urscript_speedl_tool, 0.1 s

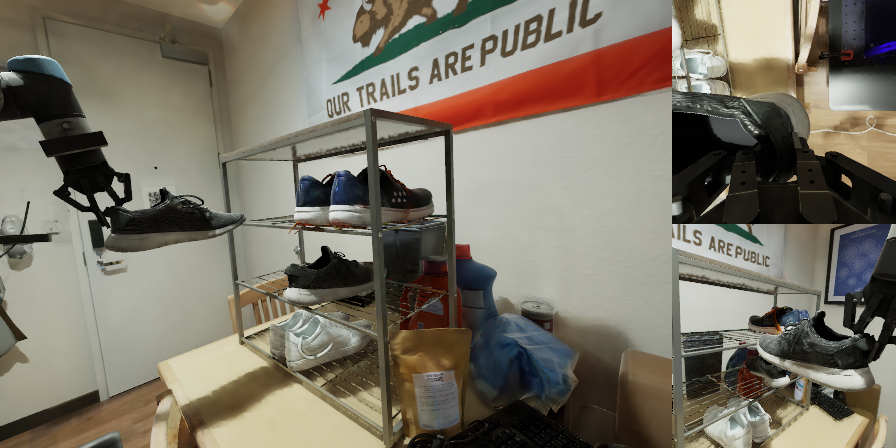R -472 28 626, 19 97 16, -75 25 -61, 15. Camera 506, -1 12 99, 100 7 0

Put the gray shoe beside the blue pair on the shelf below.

speedl(in_tool([-0.003, 0.069, 0.296, 0.00, 0.00, 0.00]), a=5)
rq_move(255)
